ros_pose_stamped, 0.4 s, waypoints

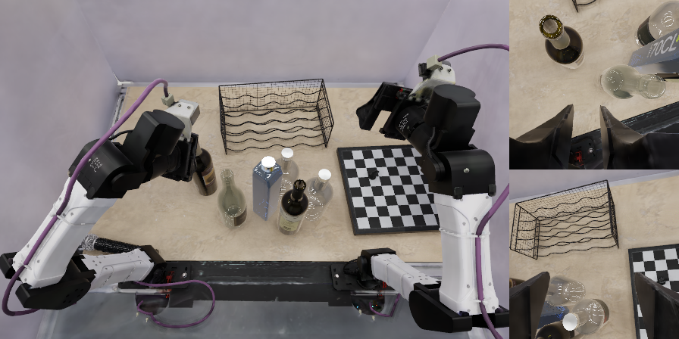R 279 -259 410, 91 14 -38, 3 -96 -28, 88. L 191 170 339, 65 -24 -72, -31 -95 4, 26. Camera -161 16 949, 48 0 -88, 0 -100 0
right_pose: {position: {x: 0.2789, y: -0.2587, z: 0.4101}, orientation: {x: -0.829, y: 0.065, z: -0.541, w: 0.125}}
right_gripper: {position: 0.0876}
left_pose: {position: {x: 0.1905, y: 0.1697, z: 0.3394}, orientation: {x: 0.917, y: -0.138, z: 0.367, w: 0.075}}
left_gripper: {position: 0.0256}

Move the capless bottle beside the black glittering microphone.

right_pose: {position: {x: 0.2790, y: -0.2587, z: 0.4102}, orientation: {x: -0.829, y: 0.065, z: -0.542, w: 0.125}}
left_pose: {position: {x: 0.1564, y: 0.1055, z: 0.3316}, orientation: {x: 0.914, y: -0.236, z: 0.321, w: 0.082}}
left_gripper: {position: 0.0616}
